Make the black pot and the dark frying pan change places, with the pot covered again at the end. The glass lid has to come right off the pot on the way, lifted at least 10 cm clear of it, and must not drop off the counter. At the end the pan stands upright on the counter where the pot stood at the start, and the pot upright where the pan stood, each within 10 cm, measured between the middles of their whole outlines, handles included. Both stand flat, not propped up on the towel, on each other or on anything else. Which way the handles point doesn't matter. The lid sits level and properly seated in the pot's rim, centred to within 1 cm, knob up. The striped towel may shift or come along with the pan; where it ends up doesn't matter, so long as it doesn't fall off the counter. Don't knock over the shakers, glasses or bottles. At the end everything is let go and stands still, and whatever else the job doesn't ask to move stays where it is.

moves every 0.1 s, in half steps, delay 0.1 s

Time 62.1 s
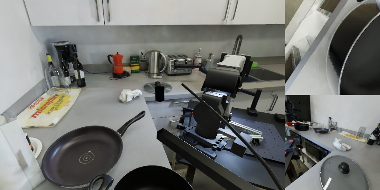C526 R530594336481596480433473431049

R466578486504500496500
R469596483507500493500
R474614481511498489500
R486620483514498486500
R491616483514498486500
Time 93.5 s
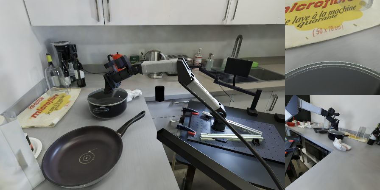C526 R444599465416549525528500596050

R494496503500500503507
R490492502
R490492502
R490492502
R492492503
R503480500
R513466496
R541440487
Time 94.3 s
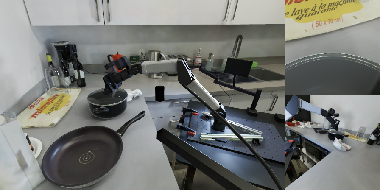C526 R445600465417551524528500596065

R568410479
R597382472504500507500
R608360469504500513500
R620362466504500513500
R623376463504500510500
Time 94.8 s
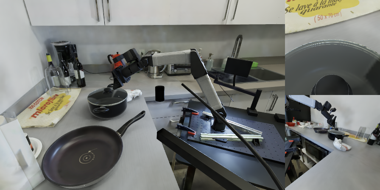C526 R462587460418552524528500596065

R618402464503500506500
R617424466
R592450472
R569468478
R538490487
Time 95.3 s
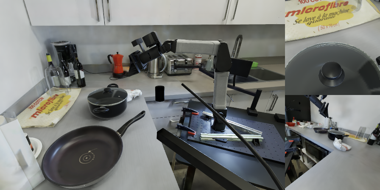C526 R484567454415547525528500596065

R518506493
R507512496
R504508496
R503504497
R500504497
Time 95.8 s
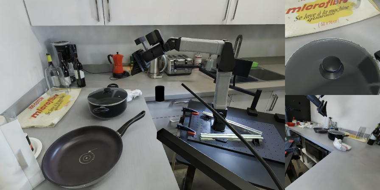C526 R487566453416549524528500596065

hold
R499496499
R500492500
R500492503
R500490503
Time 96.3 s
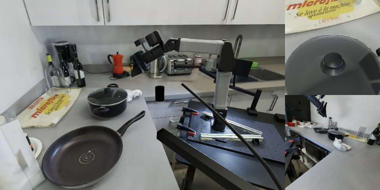C526 R487568452417550524528500596065

R500490503
R499490501
R499492501
R499496501
hold
hold
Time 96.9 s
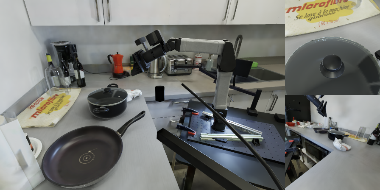C526 R487566452416549525528500596065

hold
hold
hold
hold
hold
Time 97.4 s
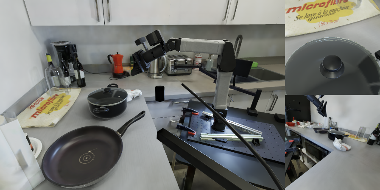C526 R487566452416549525528500596065

hold
hold
hold
hold
hold
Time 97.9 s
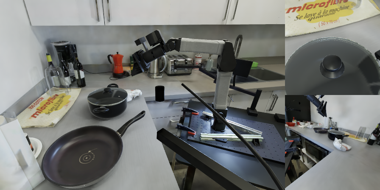C526 R487566452416549525528500596065

hold
hold
hold
hold
hold
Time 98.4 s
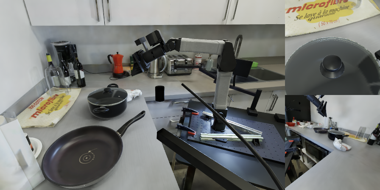C526 R487566452416549525528500596065

done
